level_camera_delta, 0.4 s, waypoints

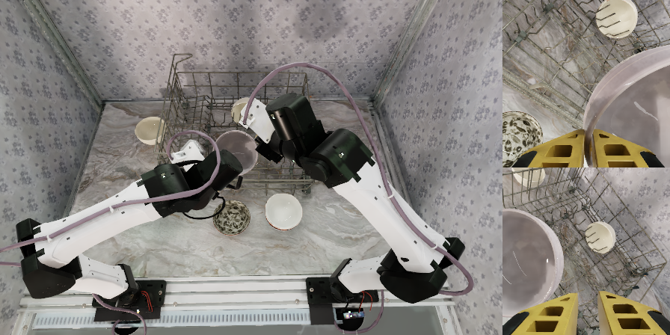R 28 521 410, -36 59 72, 60 -45 66, 14. L -82 628 371, 15 68 72, 69 -60 42, 4. Camera 902, -1 86 51, 100 1 0

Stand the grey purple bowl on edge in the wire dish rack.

R501501499500500499501 L512488519505499498496
